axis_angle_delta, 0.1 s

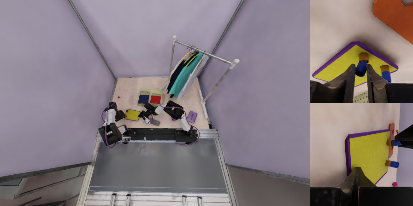R 173 189 19, -40 80 -43, 11 52 85, 0. L 166 341 50, 5 3 -100, 83 56 6, 18. Camera -164 -15 962, 47 3 -88, 1 -100 -3

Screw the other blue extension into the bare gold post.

right position: -0.2 -0.3 -0.7; rotation: -0.95 0.26 -0.18 2.1
left position: -0.3 0.2 -0.1; rotation: 0.14 0.16 -0.98 20.3; gripper: 0.0
